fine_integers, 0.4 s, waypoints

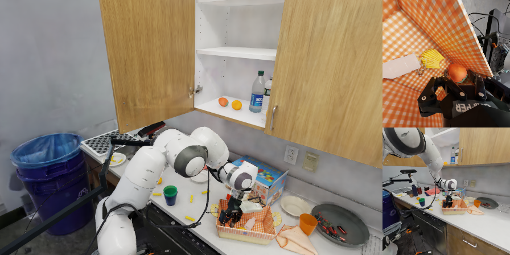R 493 3 40, -45 -9 -89, -89 -2 45, 68. Camera -51 -567 938, 47 78 -42, 86 -52 0
49339,301,3974,19638,-18886,-3732,6766

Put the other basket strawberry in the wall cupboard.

49758,322,3379,19490,-18965,-3708,6817
